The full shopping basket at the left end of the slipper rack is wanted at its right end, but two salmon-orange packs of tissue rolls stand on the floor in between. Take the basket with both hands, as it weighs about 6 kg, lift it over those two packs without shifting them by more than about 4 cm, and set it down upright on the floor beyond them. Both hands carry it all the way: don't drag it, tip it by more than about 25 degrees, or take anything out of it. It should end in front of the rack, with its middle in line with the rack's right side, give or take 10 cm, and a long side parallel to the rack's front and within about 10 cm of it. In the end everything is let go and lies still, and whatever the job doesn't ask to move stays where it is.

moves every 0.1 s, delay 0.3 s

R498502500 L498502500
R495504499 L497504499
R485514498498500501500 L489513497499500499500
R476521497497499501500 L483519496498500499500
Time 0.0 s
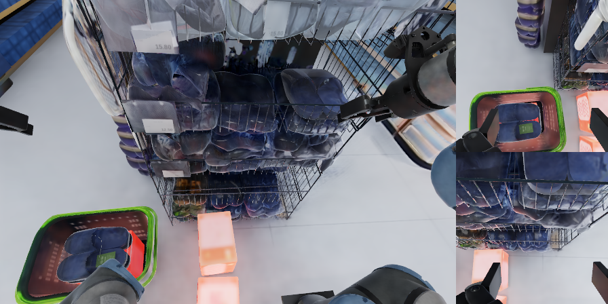C551 R579581340496586551600500509087 L393585325495588548600501509088

R462535496496499502500 L472532494496500498500
R453543495496498502500 L467539492496500498500
R445551494495498503500 L461547490495499497500
R442553493494498503500 L460549490495499497500
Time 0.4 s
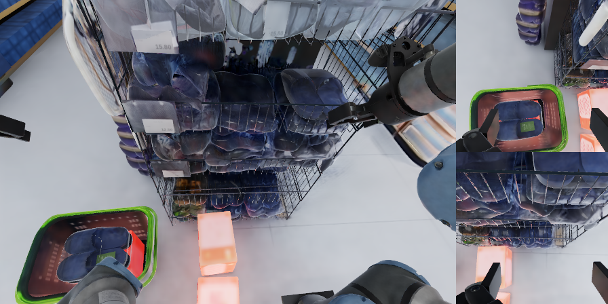C551 R571588340494588548599501510087 L387592324496589546600500508088

R440555493493499504500 L458551490495499497500
R440556494493499503500 L458552489495500497500
R440557494493498503500 L459552489495500497500
R440557493494498503500 L459552490495500497500
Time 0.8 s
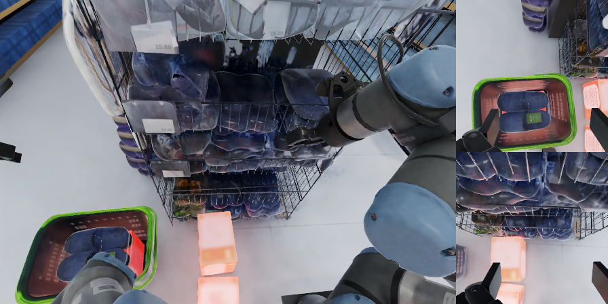C551 R550607337490590541599506512087 L373610321499592540600497509088

R440557492494498504500 L459552490495499497500
R441557493494498503500 L460553490495499497500
R441557493493498503500 L461553489494499497500
R441558493493498503500 L461553489494500497500
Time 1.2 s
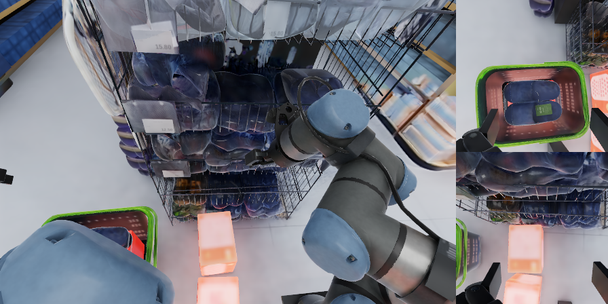C551 R527628335485593534598511513087 L357629317502594534599494510088

R442558492493498503500 L461554489494500497500
R442558493494498503500 L462555490495500497500
R442558493494498503500 L463555490495499497500
R443559493493498503500 L463555490495499497500
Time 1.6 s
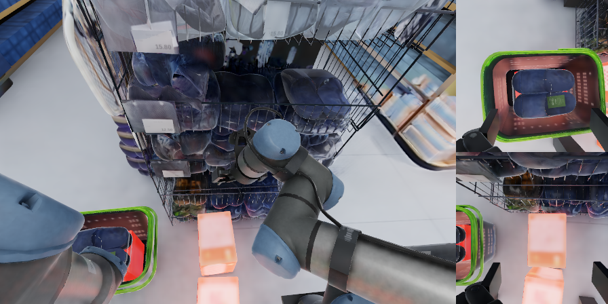C551 R506649333480595525597517515087 L343648314506596527599491511088

R443560492493498503500 L463555490495500497500
R443559493493498503500 L464556491495500497500
R443559493494498503500 L466556491495500497500
R444559493494498503500 L467557491495499497500
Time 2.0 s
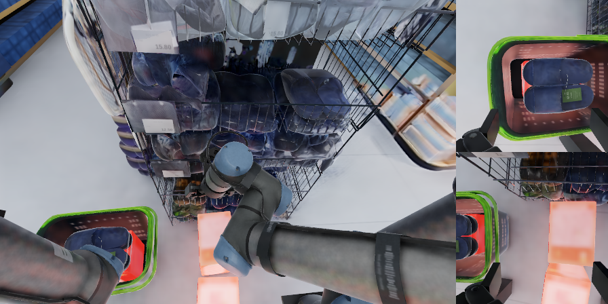C551 R484671331476596517596522516087 L330669310509597521599488512088

R444561493494499503500 L468558491495499497500
R445562493493499503500 L469559492494499497500
R447563493493498503500 L473561493494500497500
R448563493493498503500 L475562493495500497500
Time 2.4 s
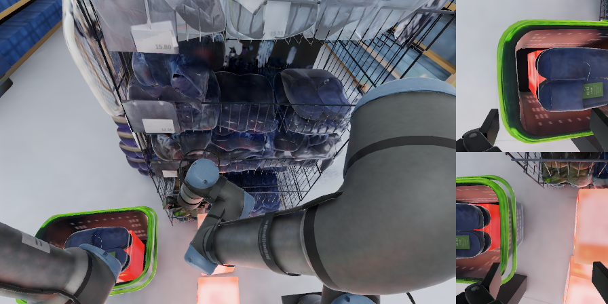C551 R464693329472595509595527516087 L318690307513598515598485513088

R453562493494498503500 L482561495495500497500
R456561494494499503500 L485559495495499498500
R468551495495499503500 L494548497496499498500
R476542496496499502500 L498539499497500498500
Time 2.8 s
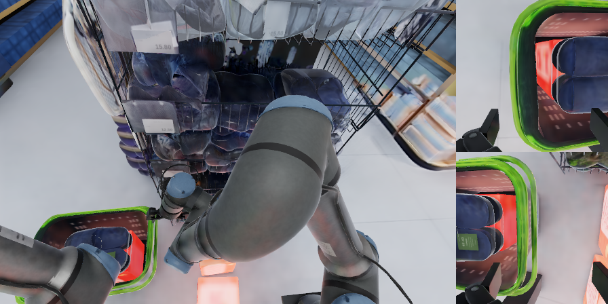C551 R444716327468595500593532516087 L308713305517598508597482515088

R487525497 L501523500
R492515498 L500514501
R497505499 L500504500
R499503500 L500503500
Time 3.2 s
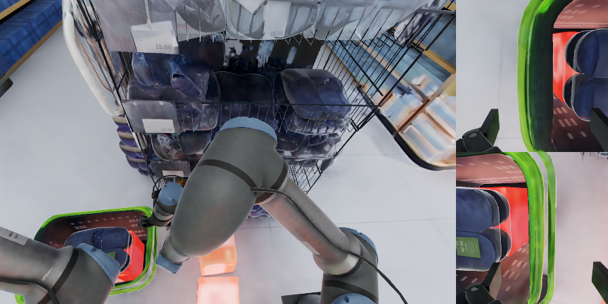C551 R435733326465594494592535515087 L307728304519598503597481516088

hold
hold
hold
hold
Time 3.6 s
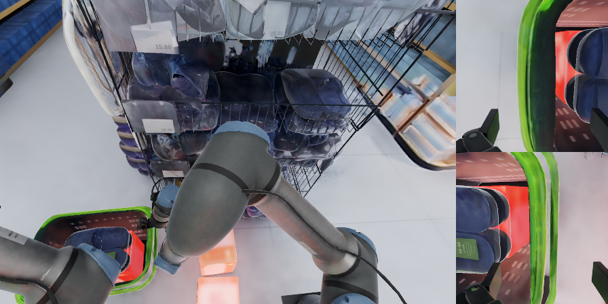C551 R434734325465594494592535515087 L307729304519598503597481516088

R499502499 L500502500
R498503499 L501504499
R494512497500500500494 L503513498
R490520496500500500494 L505521497
R486533495500500500485 L508535497500500500495
R484540496500500500491 L509542499500499500495
R483545496500499500483 L510548500500499500492
R484545496500499500490 L510547501
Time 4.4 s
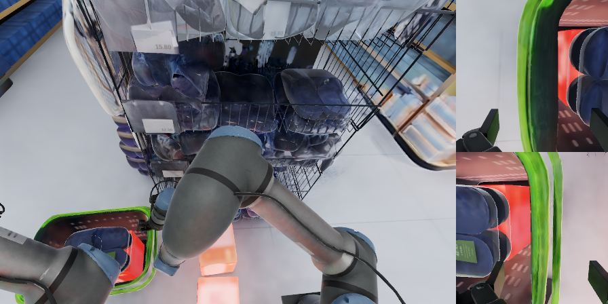C551 R431741324465593494592536515081 L308736304519598503597481516088

R487537497500500500486 L508539502
R489531497500500500494 L507532502
R493518498500500500494 L504519501
R496511499 L503511501
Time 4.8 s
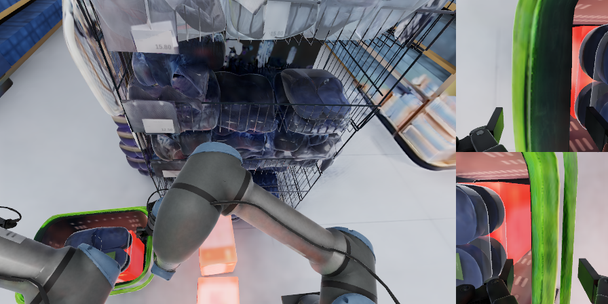C551 R425757323465593494592536516064 L312753304519598503597481517080

R499503500 L501503501
hold
hold
hold
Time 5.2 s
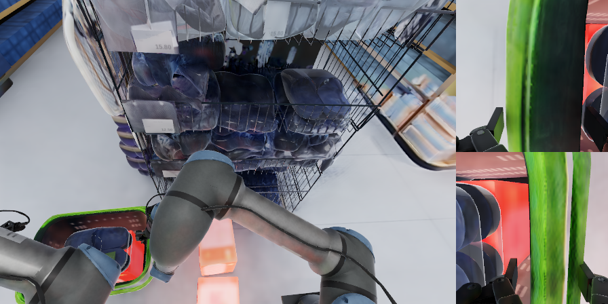C551 R423762323465593494592536516058 L313758304519598503597481517080

R500500499500500500471 L500500500500500500474
R500500499500500500471 L500500500500500500474
R500500499500500500472 L500500500500500500474
R500500500500500500486 L500500500500500500488
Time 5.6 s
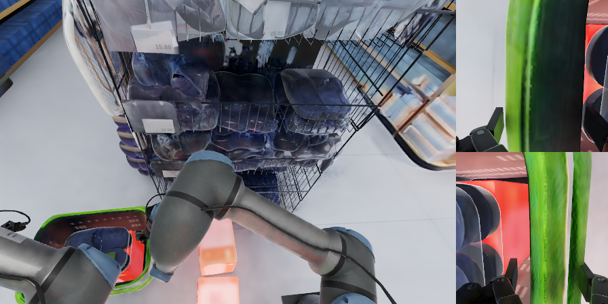C551 R423762323465593494592536516058 L313758304519598503597481517080

R500500500500500500485
R500500500500500500485
R500500500500500500485 L500500500500500500485
R501501500500500500488 L500500500500500500485
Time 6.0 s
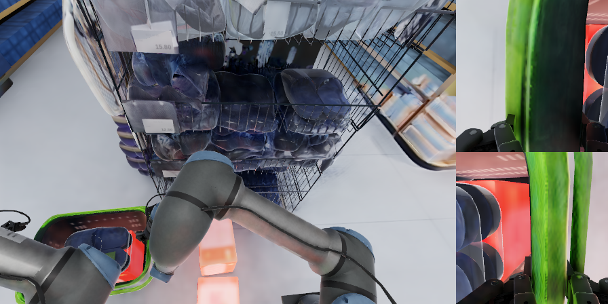C551 R423762323465593494592536516029 L313758304519598503597481517054

R501501500500500500488 L500500500500500500485
R501501500500500500488 L500500500500500500488
L500500500500500500488
L500500500500500500488
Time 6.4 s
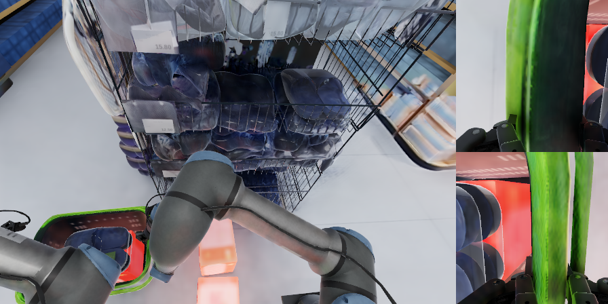C551 R423761323464593494592536516027 L313758304519598503597481517050

hold
R501500500 L500499500
hold
hold
R501499500 L501498500
L501498500
L500498500
L500498500
R501499500
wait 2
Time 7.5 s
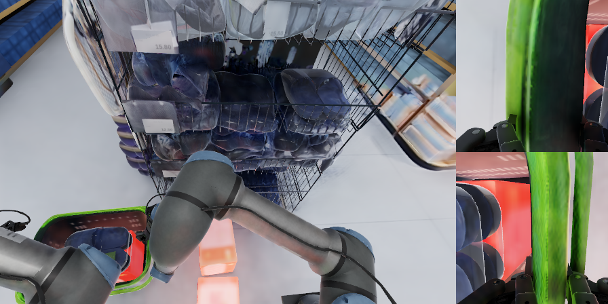C551 R423761323464593494592536516027 L313757304519598503597481517051

R500498500 L500498500
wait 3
R500498500 L499499500
R500498500
R500498500 L499499500
R500498500 L499499500
R500498500
R499497501 L499498500
R499497501 L498498500
R499495501 L498496500
R498493501 L498495500
R498490501 L498491500
R500500500500500500490 L500500500500500500490
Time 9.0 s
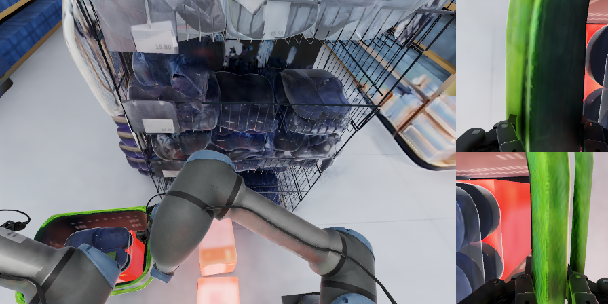C551 R424761322465594494592535516027 L314757304519598503597480517051

R500500500 L500500500
R499501500 L500501500
R498507500 L498510500
R497512501 L497514500
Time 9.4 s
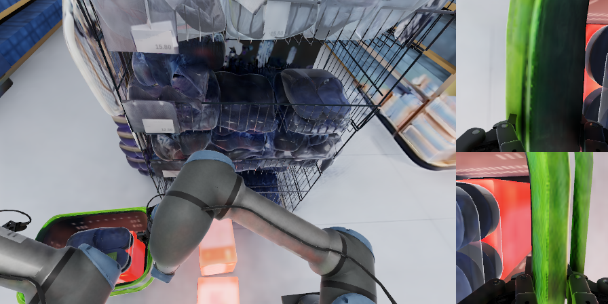C551 R425761322466594494592535516026 L315757304520598503597480516051

R500510501 L500510500
R501506500 L500506500
R503502500 L498510500
R501503501 L497509499
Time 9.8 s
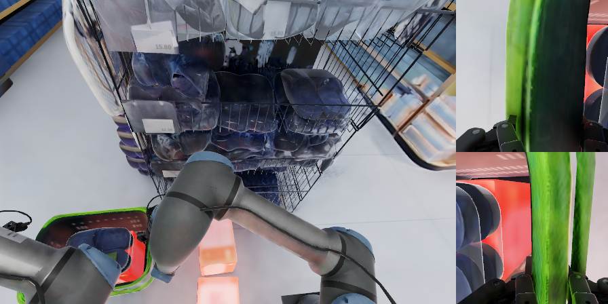C551 R424763322465593494592536516026 L315758304519598503597480516050

R501502502 L497502499
R501502501 L497504499
R501501501 L496503498
R501500501 L495506499
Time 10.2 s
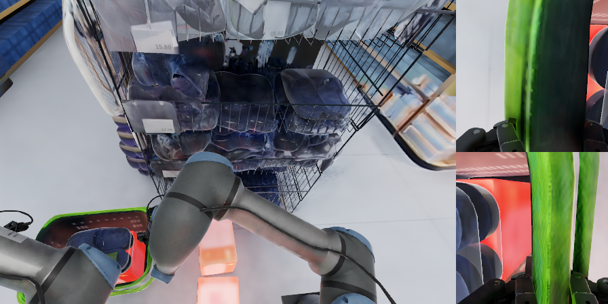C551 R424764322466594493592535516026 L315760304520598503597480516050

R501501502 L495505498
R501500502 L496502498
R500500502 L495505498
R501499503 L496501497
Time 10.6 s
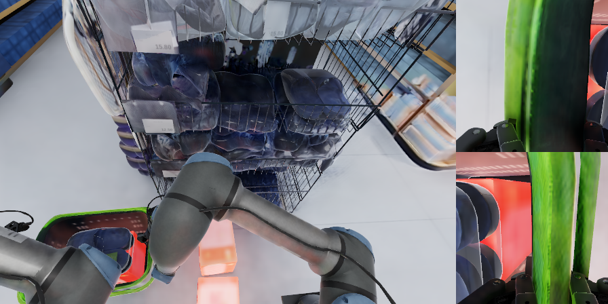C551 R424764322466594493592535516027 L315759305520598503597480516050

R501499502 L496501497
R501499502 L496502497
R501500502 L496503497
R501500502 L496502498
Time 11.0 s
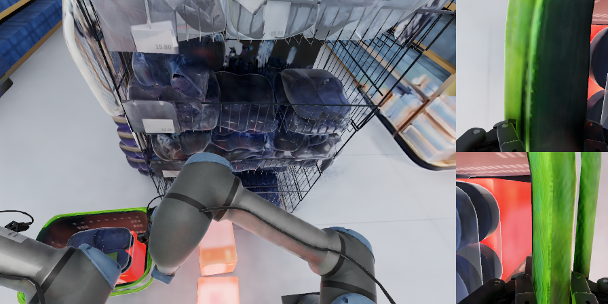C551 R424764322465594494592535516027 L315760305520598503597480516050

L496502498
R501500502 L496502498
R501499502 L496502498
R501500502 L496502498
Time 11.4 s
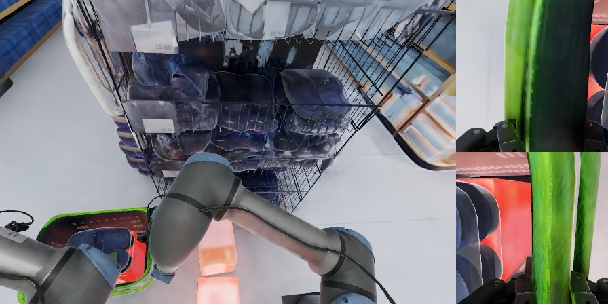C551 R424764322466594493592535516026 L315760305520598503597480516050

R501500503 L496502498
R501500503 L496502498
R501499503500500500523 L496501498500500501522
R501498503500500499523 L495500498500500500523
R500500500500500500523 L500500500500500500522
R500500500500500500516 L500500500500500500514
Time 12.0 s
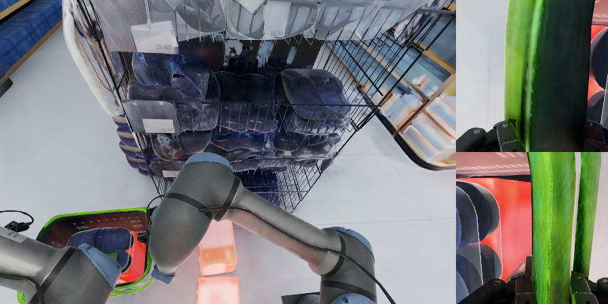C551 R424764322465594493592535516026 L315760305520598503597480516050

R498499501
hold
R498499501
R498499501
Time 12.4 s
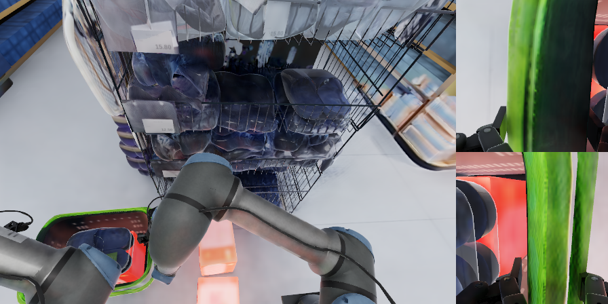C551 R425765321466594493592535516049 L314759305519598504597481516072

hold
hold
hold
R500498501 L501500499
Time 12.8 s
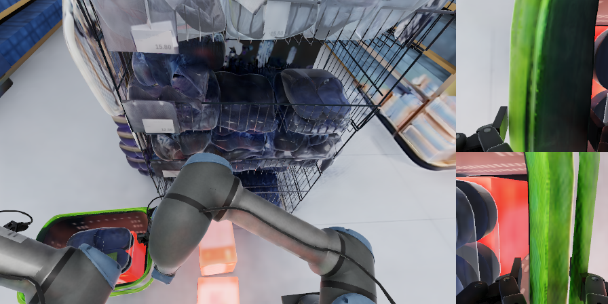C551 R425764321466594493592535516050 L314759305519598503597481516072

R501496501 L502499499
R501493502500501501500 L502497499
R502491502 L501495499
R501492502 L500494500
R501494501 L500496500
R501498501 L500497500
hold
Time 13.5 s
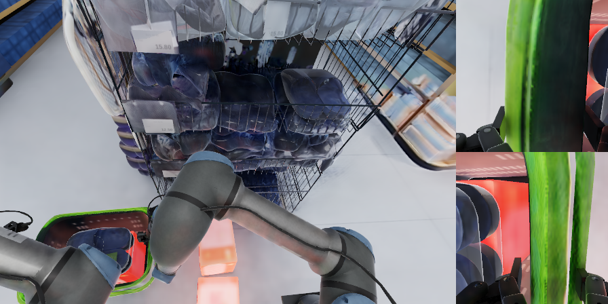C551 R425762322465593494592536515050 L315759304519598503597480516072

L499498501
L498499501
L498499501
hold
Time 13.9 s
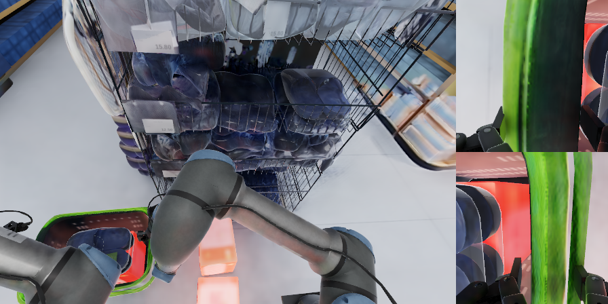C551 R425761322465593494592536515050 L315758304519598503597480516072

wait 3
R500499500501500500479 L500500500500500500481
R500499500501500500479 L500500500500500500481
R500500500501500500479 L500500500500500500481
R499500499500500501493 L500500500500500500495
R500500499500500501485
R500501499500500500485
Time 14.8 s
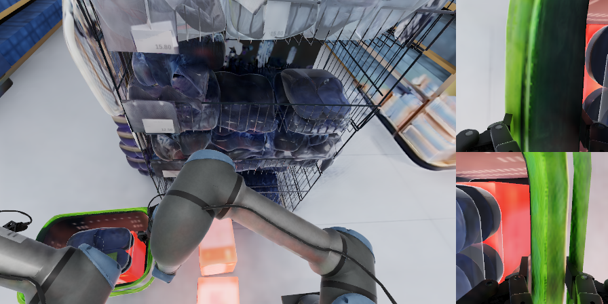C551 R425761323465594494592535515029 L315758304519598503597480516053

R501502499500500499485 L500500500500500500485
R500501499500500500488 L500500500500500500485
R500501499500500500488 L500500500500500500485
R500501499500500500488 L501500500500500500488
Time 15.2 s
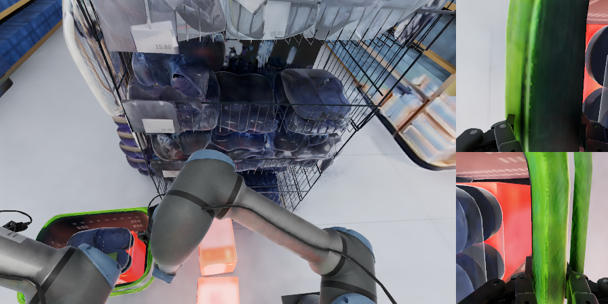C551 R425761323465593494592536515027 L315758304519598503597480516053

L501500500500500500488
L501500500500500500488
R500501499
R500500499 L501499500
